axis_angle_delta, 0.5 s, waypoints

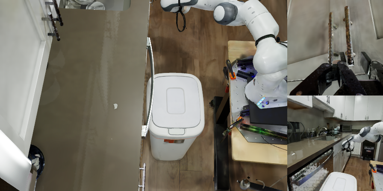R 566 -692 -232, 59 -44 -68, 60 80 1, 32. Camera 525 849 1403, 3 -45 -89, -100 -8 1

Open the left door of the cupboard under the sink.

position: 0.2 -0.5 -0.2; rotation: -0.62 -0.51 0.60 0.6
